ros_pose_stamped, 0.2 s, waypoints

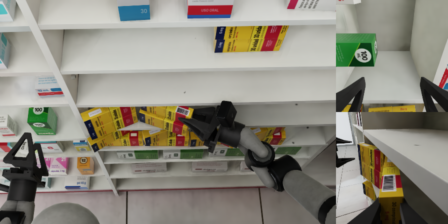R 386 20 -65, 41 91 0, 91 -41 0, 16. L 341 369 -89, 100 -9 1, -1 1 100, 70. Camera 16 70 810, 40 -1 -92, -3 -100 0
right_pose: {position: {x: 0.3860, y: 0.0204, z: -0.0649}, orientation: {x: -0.594, y: -0.385, z: -0.594, w: 0.382}}
right_gripper: {position: 0.0163}
left_pose: {position: {x: 0.3405, y: 0.3689, z: -0.0894}, orientation: {x: 0.519, y: 0.476, z: 0.478, w: 0.525}}
left_gripper: {position: 0.0697}

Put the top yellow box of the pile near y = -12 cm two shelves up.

right_pose: {position: {x: 0.3828, y: 0.0196, z: -0.0619}, orientation: {x: -0.585, y: -0.380, z: -0.602, w: 0.388}}
right_gripper: {position: 0.0100}
left_gripper: {position: 0.0691}
